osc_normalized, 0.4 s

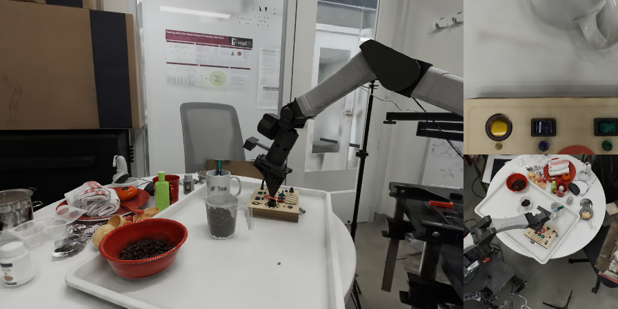R 508 -208 60, 40 6 -91, 14 -99 0, 0. Camera 354 480 313, 39 -90 -19, -92 -40 2

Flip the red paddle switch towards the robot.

[-0.164, -0.029, -0.002, -0.014, 0.157, -0.011, 1.00]
